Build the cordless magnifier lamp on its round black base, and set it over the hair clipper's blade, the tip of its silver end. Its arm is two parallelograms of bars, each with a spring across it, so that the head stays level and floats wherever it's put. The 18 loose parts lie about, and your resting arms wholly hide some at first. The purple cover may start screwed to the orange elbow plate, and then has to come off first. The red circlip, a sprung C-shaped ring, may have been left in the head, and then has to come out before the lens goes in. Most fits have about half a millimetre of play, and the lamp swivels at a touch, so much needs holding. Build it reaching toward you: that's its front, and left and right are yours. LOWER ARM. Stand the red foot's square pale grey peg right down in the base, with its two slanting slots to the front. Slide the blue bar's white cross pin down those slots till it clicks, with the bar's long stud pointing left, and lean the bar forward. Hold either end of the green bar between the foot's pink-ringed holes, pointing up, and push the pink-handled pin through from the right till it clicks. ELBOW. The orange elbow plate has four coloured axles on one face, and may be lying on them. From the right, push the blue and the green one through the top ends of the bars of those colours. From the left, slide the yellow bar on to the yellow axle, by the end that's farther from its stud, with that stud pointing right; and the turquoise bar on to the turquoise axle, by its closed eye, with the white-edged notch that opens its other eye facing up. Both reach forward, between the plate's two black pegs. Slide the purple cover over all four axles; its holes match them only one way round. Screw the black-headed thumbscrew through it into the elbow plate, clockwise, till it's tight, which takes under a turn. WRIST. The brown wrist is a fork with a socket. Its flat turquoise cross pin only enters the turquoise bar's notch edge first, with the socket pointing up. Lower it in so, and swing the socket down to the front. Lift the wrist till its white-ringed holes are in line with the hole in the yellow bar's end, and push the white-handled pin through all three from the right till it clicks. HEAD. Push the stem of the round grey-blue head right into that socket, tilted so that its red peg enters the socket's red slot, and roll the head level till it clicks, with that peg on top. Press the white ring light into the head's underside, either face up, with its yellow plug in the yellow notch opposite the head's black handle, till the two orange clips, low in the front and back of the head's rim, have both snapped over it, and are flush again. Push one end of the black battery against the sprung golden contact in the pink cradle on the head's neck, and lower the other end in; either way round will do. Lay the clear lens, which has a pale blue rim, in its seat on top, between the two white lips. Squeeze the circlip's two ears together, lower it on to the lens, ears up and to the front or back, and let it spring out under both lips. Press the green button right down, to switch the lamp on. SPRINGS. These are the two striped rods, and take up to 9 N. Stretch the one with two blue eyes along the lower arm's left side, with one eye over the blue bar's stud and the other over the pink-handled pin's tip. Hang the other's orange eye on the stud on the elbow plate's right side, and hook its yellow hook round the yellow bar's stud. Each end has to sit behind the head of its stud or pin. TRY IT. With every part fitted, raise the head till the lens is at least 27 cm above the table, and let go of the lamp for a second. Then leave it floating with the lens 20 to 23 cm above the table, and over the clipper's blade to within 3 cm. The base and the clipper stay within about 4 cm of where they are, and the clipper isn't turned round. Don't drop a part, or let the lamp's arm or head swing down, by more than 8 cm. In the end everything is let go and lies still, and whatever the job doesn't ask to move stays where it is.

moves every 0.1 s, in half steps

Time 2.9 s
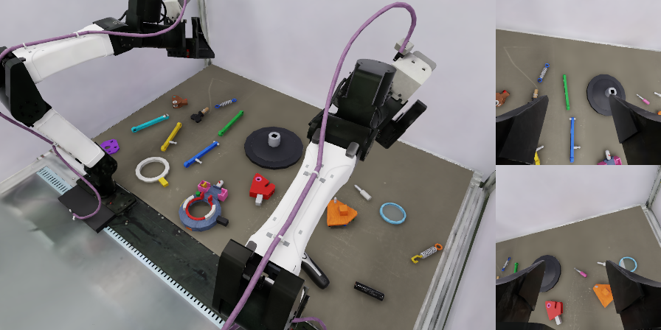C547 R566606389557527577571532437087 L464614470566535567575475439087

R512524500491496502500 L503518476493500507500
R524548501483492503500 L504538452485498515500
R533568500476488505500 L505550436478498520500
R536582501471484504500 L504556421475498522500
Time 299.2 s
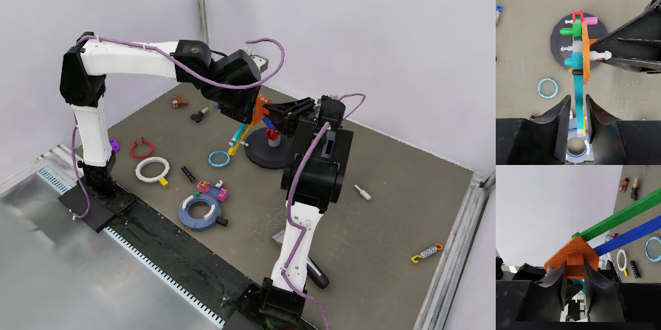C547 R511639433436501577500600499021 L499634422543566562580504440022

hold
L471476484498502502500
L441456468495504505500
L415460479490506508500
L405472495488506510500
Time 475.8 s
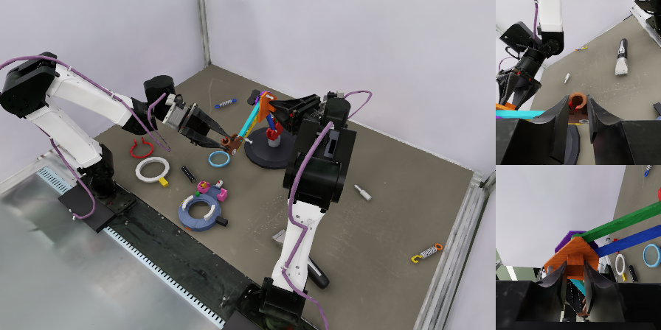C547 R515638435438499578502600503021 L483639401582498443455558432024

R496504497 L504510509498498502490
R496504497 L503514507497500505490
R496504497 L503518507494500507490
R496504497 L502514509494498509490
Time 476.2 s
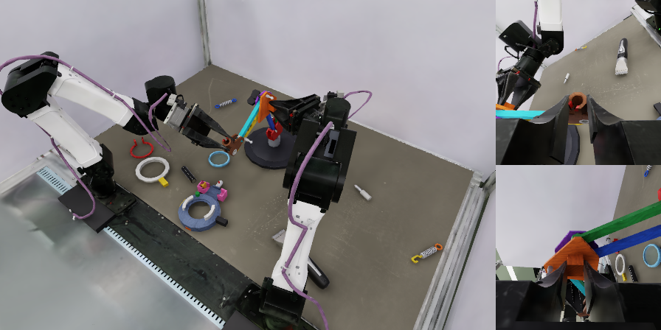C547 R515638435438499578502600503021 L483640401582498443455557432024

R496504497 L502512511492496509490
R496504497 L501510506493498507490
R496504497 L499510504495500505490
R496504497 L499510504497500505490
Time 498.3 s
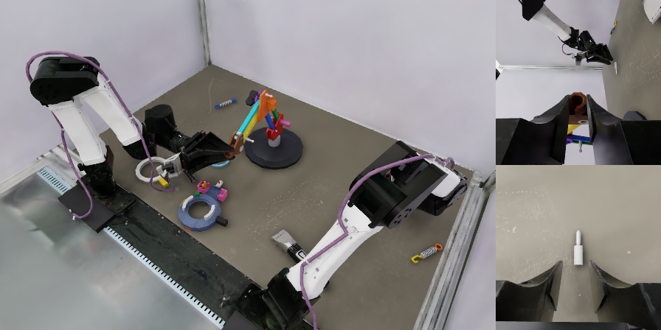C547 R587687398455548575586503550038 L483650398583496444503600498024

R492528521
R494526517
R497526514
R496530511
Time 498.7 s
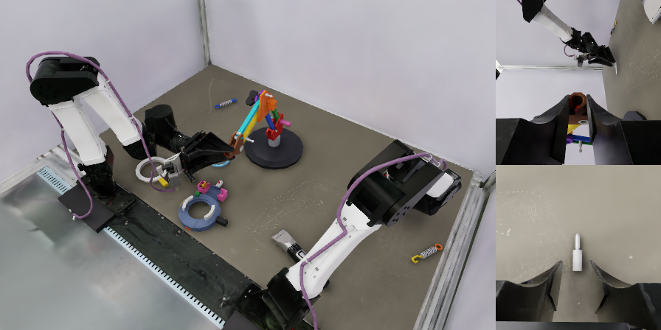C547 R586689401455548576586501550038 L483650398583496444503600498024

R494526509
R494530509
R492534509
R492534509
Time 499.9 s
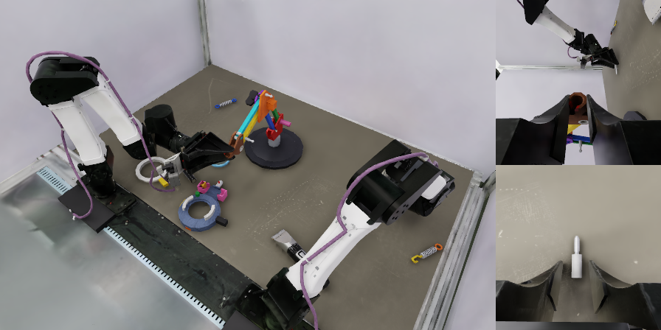C547 R585693403455547576586501551038 L483650398583496444503600498024

R500508498
R500504498
R502504498
R500504498
R500504498
R500504498
R502504498
R502504498
R500504498
hold
R500504498
R500504498500500500462
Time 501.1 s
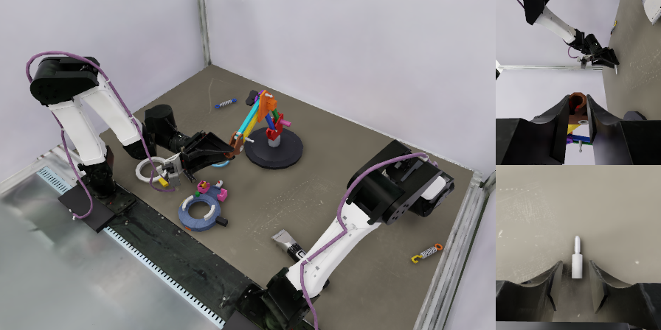C547 R585693403455547576586500551032 L483650398583496444503600498024

R500504498500500500462
R500502498500500502475
R499502496498500502488
R499504496498500502488
R499502496498500502488
R485460495498498502490
R468418496498496502490
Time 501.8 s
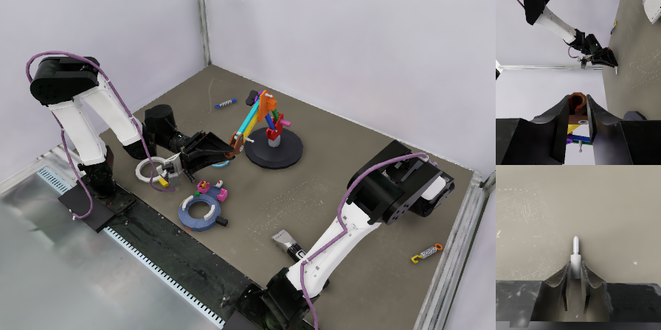C547 R585693403455547576586501551013 L483650398583496444503600498024

R442406492498490502490
R425396495500486498490
R412392501506482493490
R434414501508486491490
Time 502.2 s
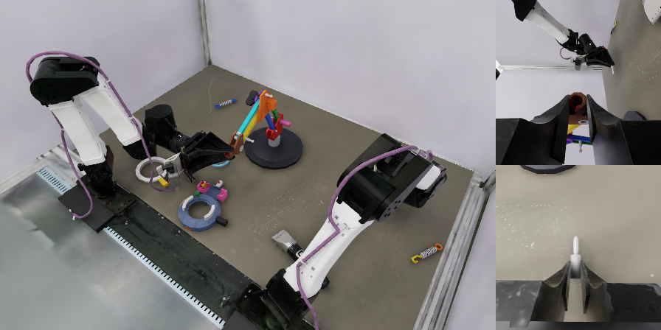C547 R574685401449549571583507555013 L483650398583496444503600498024

R434426501508486491490
R433434499510486492490
R417432495510484492490
R434432501512486490490
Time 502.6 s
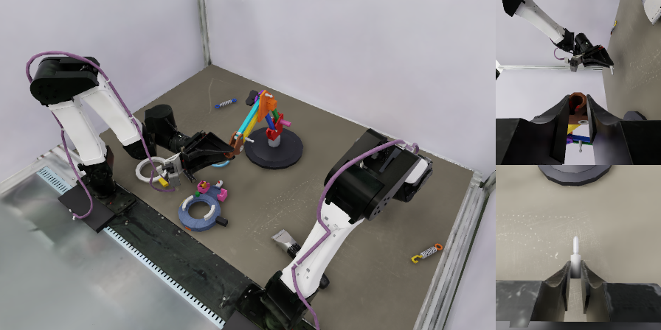C547 R563681400444549566579509561013 L483650398583496444503600498024

R436426503513486488490
R436430501513486488490
R419432496510484492490
R433438499512486492490
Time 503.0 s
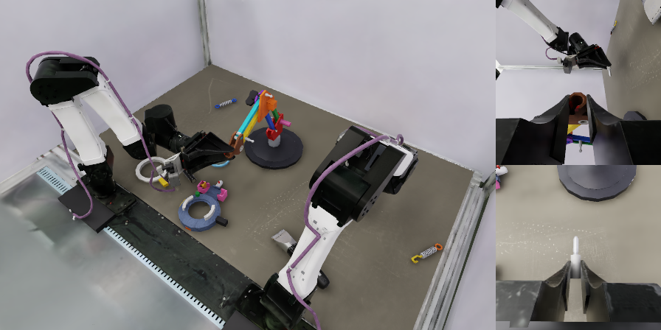C547 R553675400440550562574506567013 L483650398583496444503600498024

R434434501512486492490
R433436499511488494490
R417434497509486494490
R433440499509488494490
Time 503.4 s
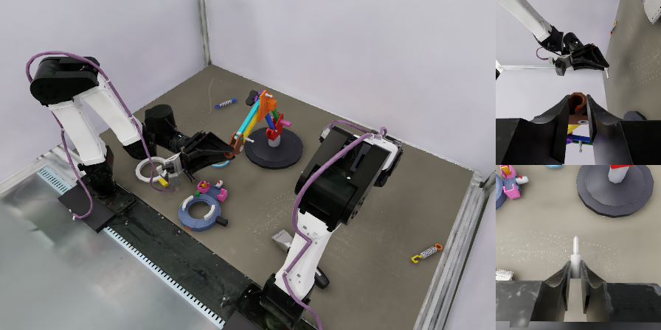C547 R542671399436550558569505572013 L483650398583496444503600498024

R435438499511488494490
R435440497511490496490
R418442493509486498490
R431444496509488496490
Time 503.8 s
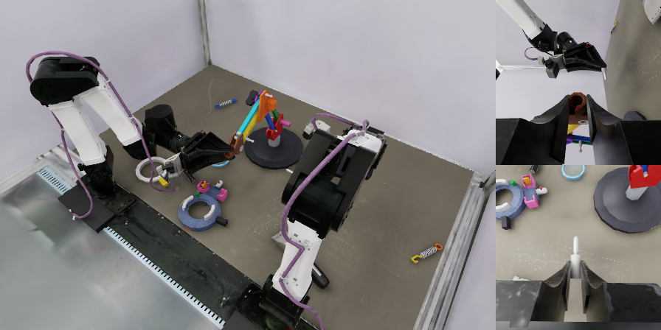C547 R531666398432550553564505577013 L483650398583496444503600498024

R433440501511488496490
R433442499509490496490
R424444495509488498490
R433446497511490496490
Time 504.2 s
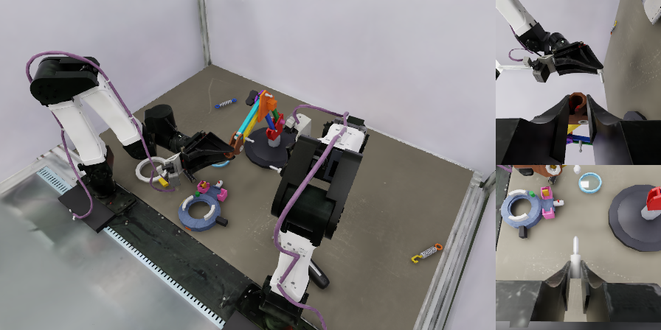C547 R520662397428551547558506581013 L483650398583496444503600498024

R446450505513494497490
R459458512513498497490
R460462514513498497490
R464462515515498497490
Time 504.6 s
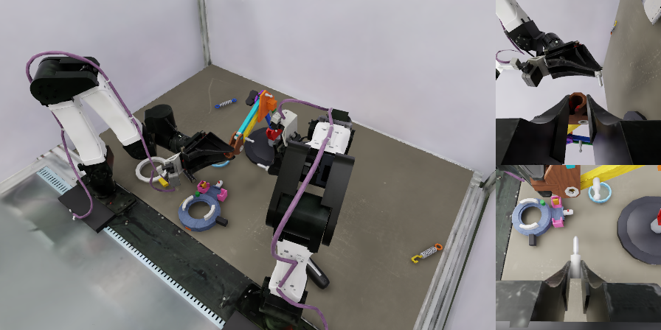C547 R513660397427551544555508583013 L483650398583496444503600498024

R473460515517498497490
R476460516517498497490
R479462514517498497490
R479462512517498497490
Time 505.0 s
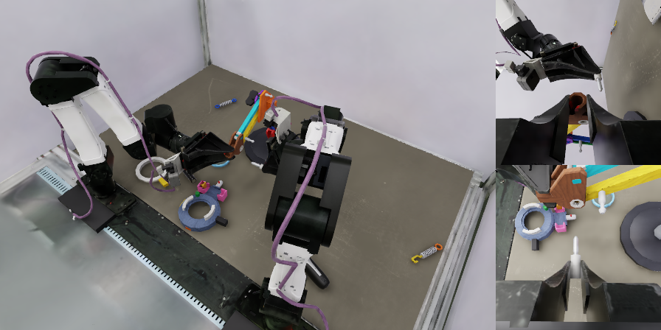C547 R509659398426552543554508584013 L483650398583496444503600498024

R481462512517498497490
R481460512517498497490
R485462511517500497490
R490462510519500496490
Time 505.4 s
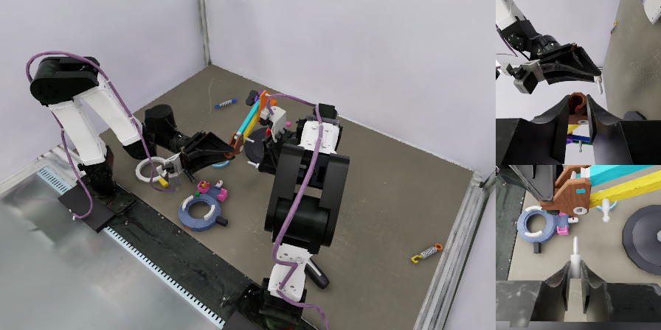C547 R507659398426552542554509584013 L483650398583496444503600498024

R496464509519500496490
R496464509519500496490
R496466509519498498490
R496466509519498498490
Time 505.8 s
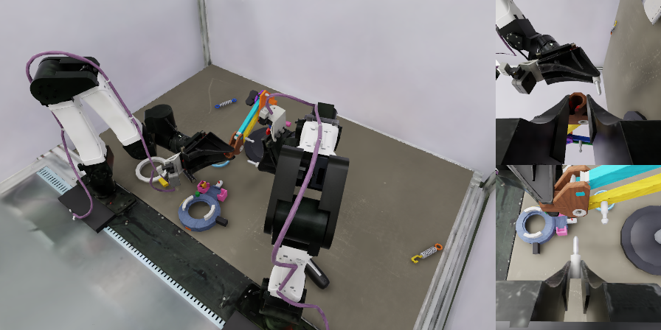C547 R507657399426552544554507584013 L483650398583496444503600498024

R496468507517498497490
R497476505513498498490
R497490504506498501490
hold
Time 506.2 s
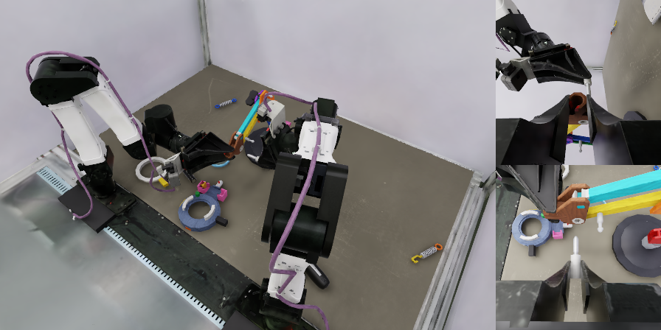C547 R507653400427550547554500584013 L483650398583496444503600498024

hold
R498504500
R498504500
R498504500
R498504500
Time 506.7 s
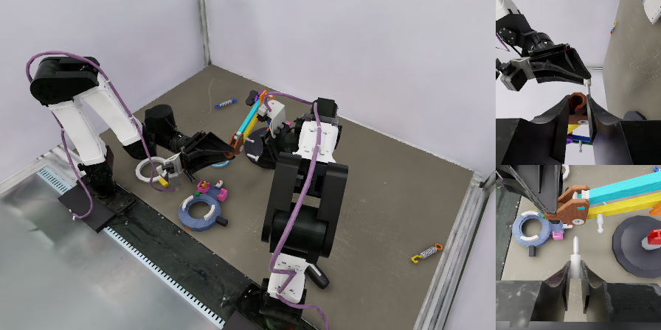C547 R507653400427549547554500584013 L483650398583496444503600498024

R498504498
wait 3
R498498502 L500500500498500502490
R493496507502500502490 L500500500496498501490
R490494508 L502500498
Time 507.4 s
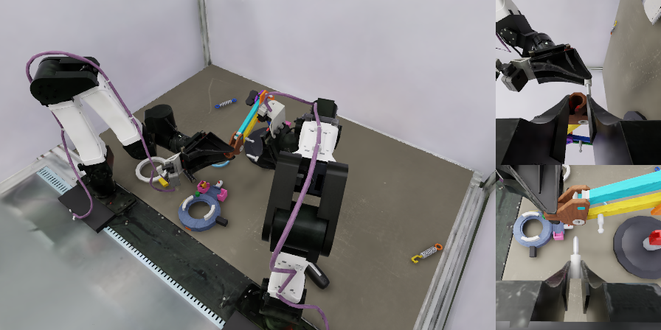C547 R506654400426549547554501584013 L483650398583496444503600498024

R487492512 L502500498493498503490
R485490513504502503490 L502498500491496504490
R487490512 L501498504491494504490
R492492511 L502496502491494504490
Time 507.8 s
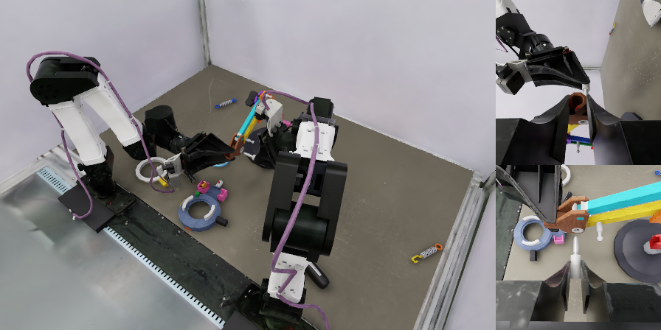C547 R504653401425548547554501584013 L484650398583496445501600496024

R496492507 L502496502491494504490
R499492506 L500496502493496503490
R499492504 L499494504494496501490
R497492504 L497494504
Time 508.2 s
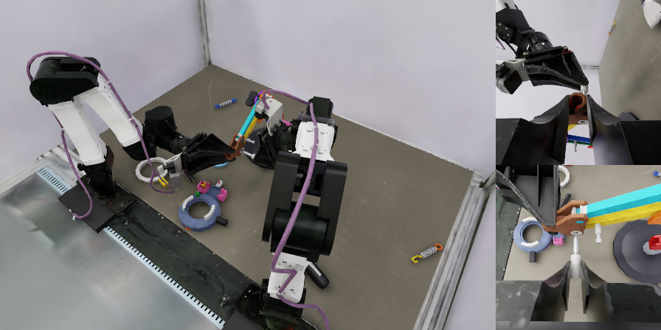C547 R504653402426547547554501584013 L484650398584496446500600493024

R498494502 L497494504
R500494502 L498494502
R502494500 L496494499
R502494500 L496496499
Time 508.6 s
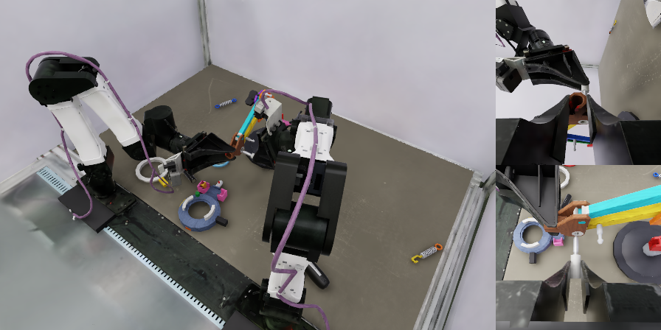C547 R504653402425547547554501584013 L484650398585495447500600492024

R502494500 L496498499
R502496500
hold
hold
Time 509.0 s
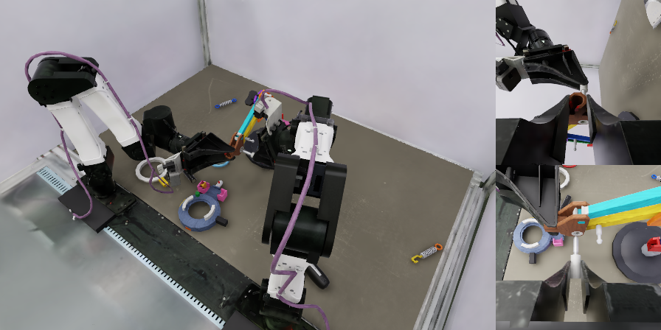C547 R504652402426547548554500584013 L484650398585495447500600491024

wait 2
R502500502
R499498504
R497498505
R494498507
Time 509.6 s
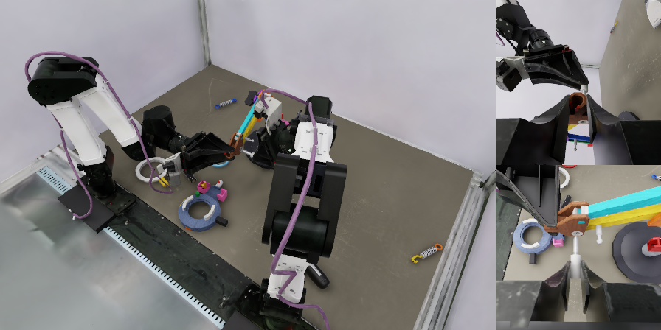C547 R503652402425547548554501584013 L484650398585495447501600492024

R492498509
R492498511
R490498510500500500490
R489498512
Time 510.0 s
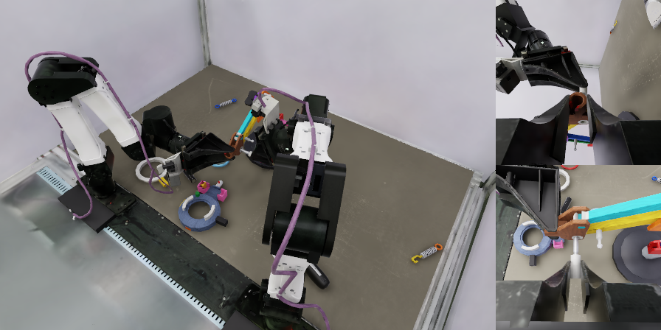C547 R502652403425547548554500584013 L484650398585495447501600491024

R487498512
R485498511502498500490
R486498509
R488498508
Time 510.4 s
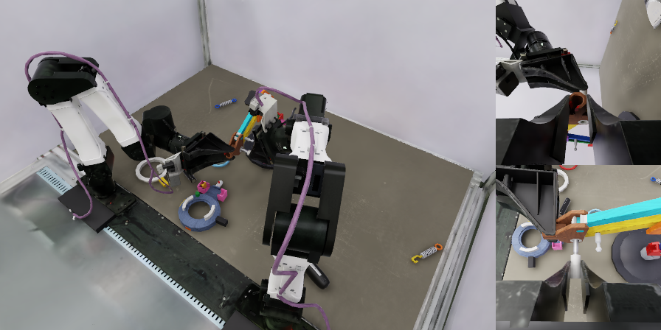C547 R501652404426547548554500584013 L484650398585495447501600492024

R491498506
R491500506
R491498506
R491498506
R491498504
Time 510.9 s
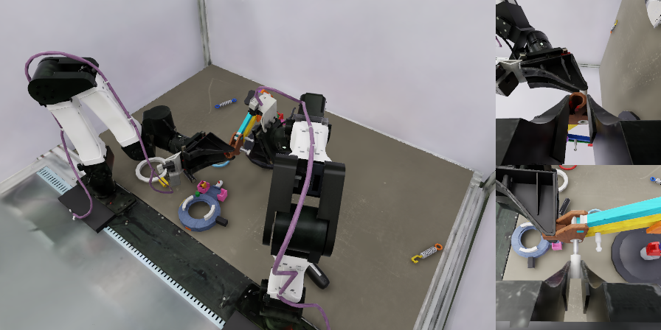C547 R501652404426547548555499584013 L484650398585495447501600492024

R491498504
R491498502
R493498503
R494498501
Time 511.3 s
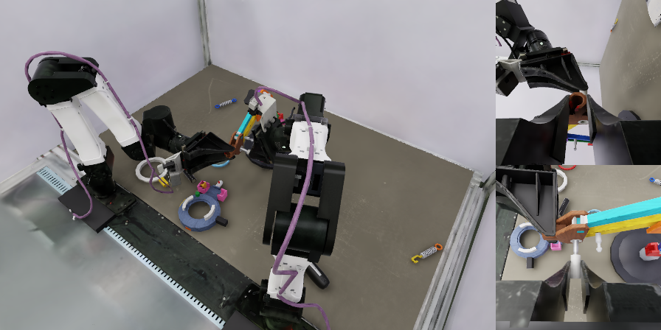C547 R500652405426547548554498584013 L484650398585495448501600492024

R494498501
hold
R503498496
R503498495
R503498495
R503498496
R503498496
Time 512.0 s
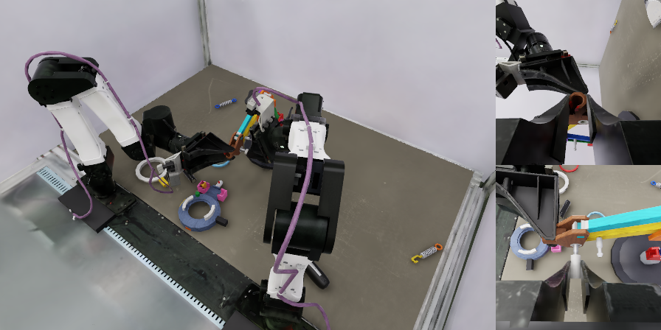C547 R500652405425546548553499585013 L484650398585495447500600492024

R503498496
R502498498
hold
hold
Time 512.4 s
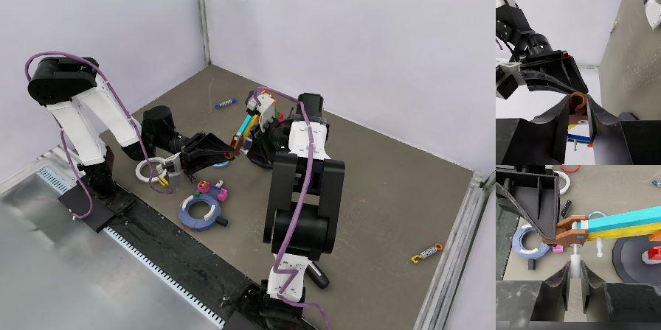C547 R500652404425546547553500585013 L484650398584495447501600492024

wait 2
R495498503498500502490
R491500504495500505490
R489500506495500505490
R486500507
R484498509502500498490
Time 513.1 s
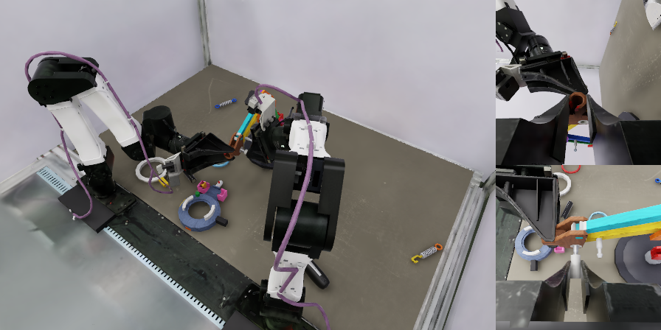C547 R499652405424546546554503584013 L484650398584495447501600492024

R482496511507500495490
R482496511507500493490
R484498509507500495490
R489498506507500495490
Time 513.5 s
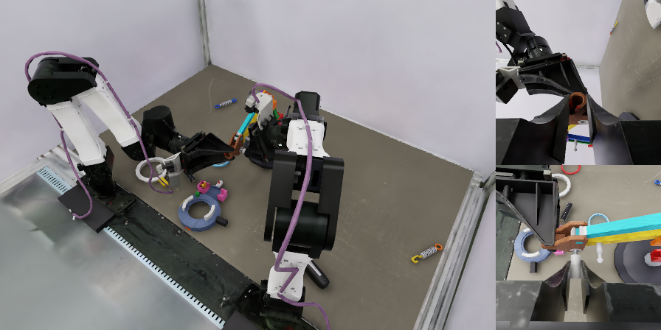C547 R498652405424546547554503584013 L484650398584495447501600492024

R491498504507500495490
R491500504507500495490
R491500504507500495490
R493500503505500497490
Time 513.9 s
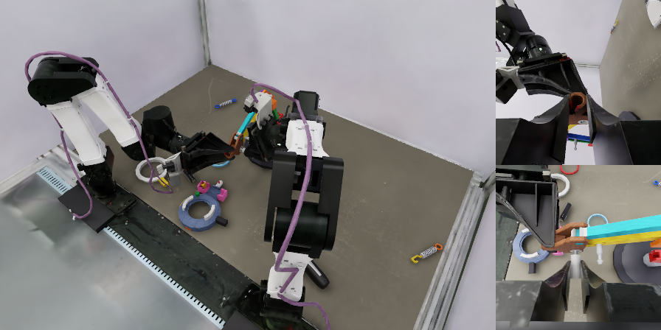C547 R498652406425546547554501584013 L484650398585495448501600492024

R494500501
R494500499
R495500497
R495500497 L501500496
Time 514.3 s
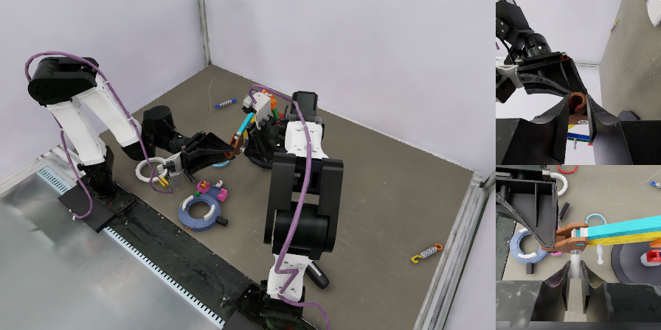C547 R498652406426547549555499584013 L484650398585495448501600492024

R495498497 L501500496
R495498497
R496498497
R496498497
R496498497
R496498497
R496498501500496500490
R495500503500494498490
R493498503500494498490
R491498504500494500490
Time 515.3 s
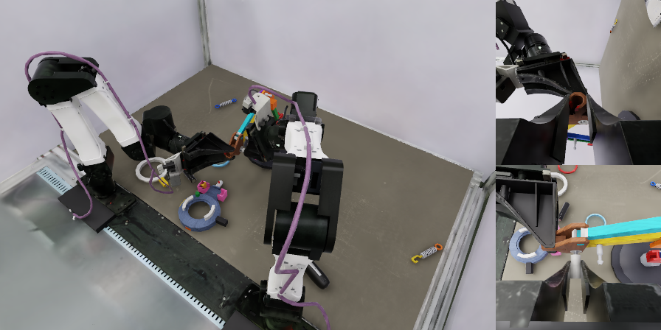C547 R497652406426547548554498584013 L484650398585495447500600492024

R489496506500494500490
R494496507
R492496509
R490494510502496502490
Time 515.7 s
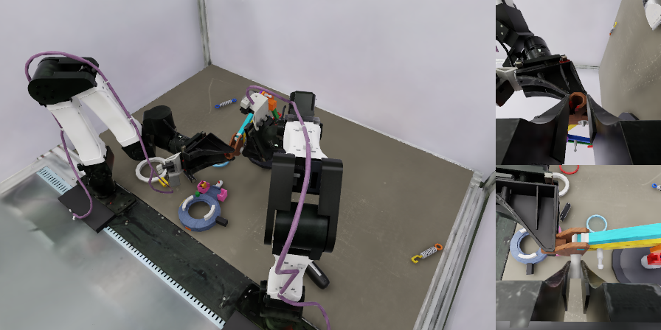C547 R497652406426547548553498585013 L484650397584495446500600492024

R490494510
R492494511
R492494509
R492494509
R492494509
R492494509
R492494509
R492494509
R492494509
R492494509
R492494509
R492494509
R492494509
R495496505500498502490 L500498502500498500518
R498498500500500500490 L500498502500498500518
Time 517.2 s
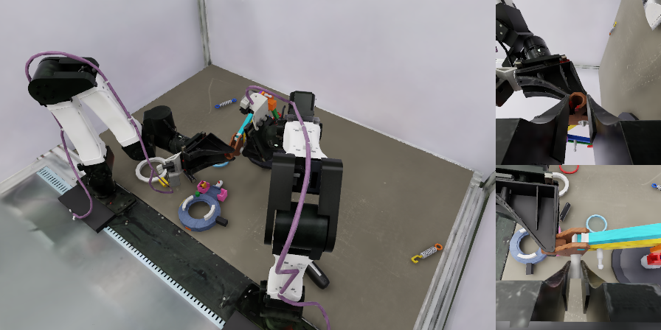C547 R496652406425547547552498585013 L484649398584495446501600492031

L500498502500498500517
R513502505 L498504502
R521502506500506498490 L495508503
R521502506500506498490 L495508503
